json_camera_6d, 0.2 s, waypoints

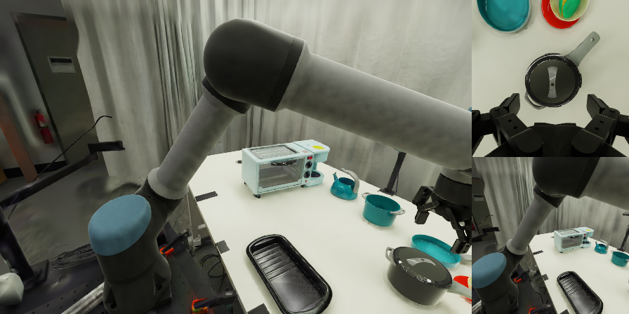R 486 189 453, 1 93 37, -2 37 -93, 85. Camera 534, -1 -93 -37
{"arm": {"position": [0.486, 0.189, 0.453], "rotation": [1.000, 0.003, -0.025, -0.024, 0.372, -0.928], "gripper": 0.085}}

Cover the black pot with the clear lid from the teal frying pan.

{"done": true}
